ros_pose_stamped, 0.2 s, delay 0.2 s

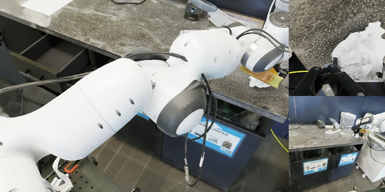R 876 -162 34, 37 -4 -93, 1 100 -4, 61. Camera 50 -275 726, 47 44 -76, 68 -73 0
pose: {position: {x: 0.8758, y: -0.1619, z: 0.0336}, orientation: {x: 0.002, y: 0.982, z: -0.021, w: 0.188}}
gripper: {position: 0.0606}

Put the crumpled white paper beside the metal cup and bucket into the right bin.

pose: {position: {x: 0.8345, y: -0.1610, z: 0.0985}, orientation: {x: 0.000, y: 0.983, z: -0.033, w: 0.181}}
gripper: {position: 0.0211}
